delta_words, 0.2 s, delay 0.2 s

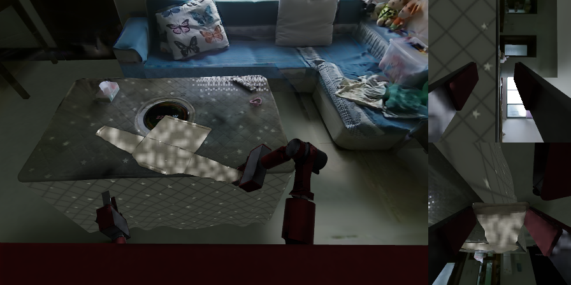R 97 706 395, -45 87 19, -36 1 -93, 62. L -389 724 311, -46 0 89, 0 -100 0, 46. Base. Head 0 52. Camera 722, 0 78 62, 100 0 0

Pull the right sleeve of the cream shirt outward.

R right 3 up 7 away 2 tipnear 1 ccw 1 tipright 2 close 41 L right 0 tipaway 0 open 1 B500500500
